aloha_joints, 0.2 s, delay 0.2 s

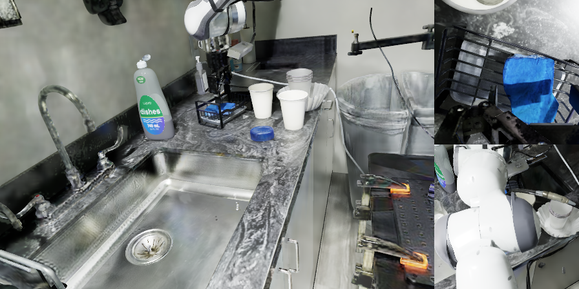R joints -17 50 -18 -70 16 119 -36, 660 -370 84, 0 1 -100, 3 100 1, 81. Camera 265 538 428, 39 -79 -47, -92 -37 -15
[-0.304, 0.879, -0.314, -1.219, 0.273, 2.069, -0.631, 0.92]

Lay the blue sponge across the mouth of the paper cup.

[-0.303, 0.882, -0.312, -1.213, 0.264, 2.067, -0.616, 0.93]
